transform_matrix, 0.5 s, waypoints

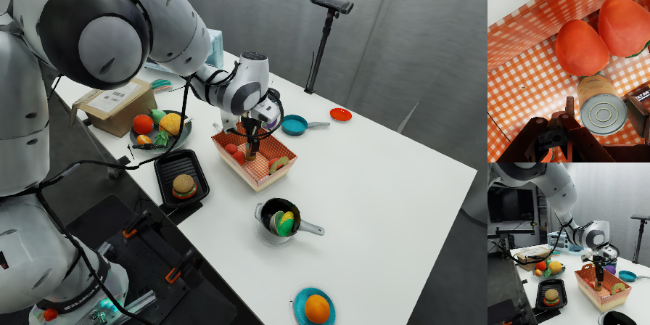R 608 -20 58, 0 0 -100, 67 75 0, 57. Camera 99 -391 698, 51 41 -75, 62 -78 0
matrix: -0.747 0.665 -0.002 0.608 0.665 0.747 -0.001 -0.020 0.001 -0.002 -1.000 0.058; gripper: 0.057

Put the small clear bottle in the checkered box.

matrix: -0.594 0.805 -0.001 0.613 0.805 0.594 -0.002 0.000 -0.001 -0.002 -1.000 0.156; gripper: 0.056
